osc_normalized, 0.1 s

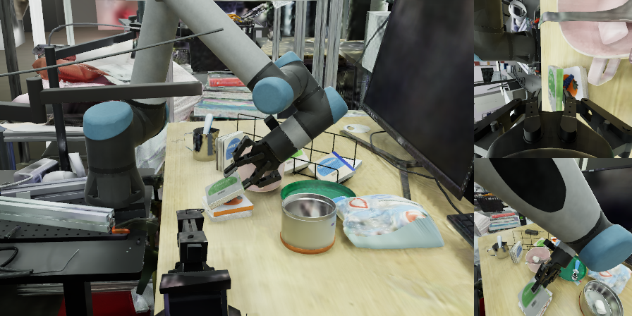R 283 -146 83, -79 8 -61, 61 -6 -79, 39. Camera 27 -1256 586, 21 91 -37, 97 -23 0

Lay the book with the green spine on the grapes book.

[0.025, -0.001, -0.022, 0.000, 0.000, 0.000, -0.23]
